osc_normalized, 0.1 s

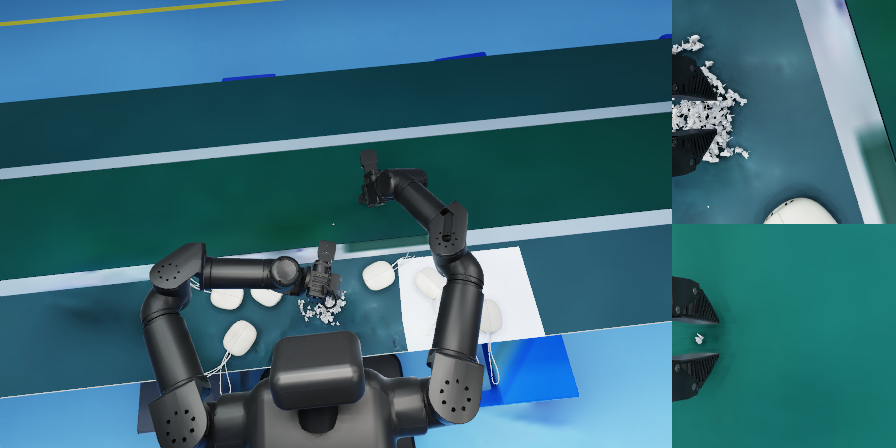R 626 -207 38, 28 1 -96, 5 -100 0, 28. L 306 -29 62, 0 0 -100, -29 -96 0, 27. Camera 51 -48 1270, 37 -2 -93, -11 -99 -2

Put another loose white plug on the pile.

[0.000, 0.000, 0.000, 0.000, 0.000, 0.000, 0.47, -0.008, 0.004, 0.001, 0.000, 0.000, 0.000, 0.48]
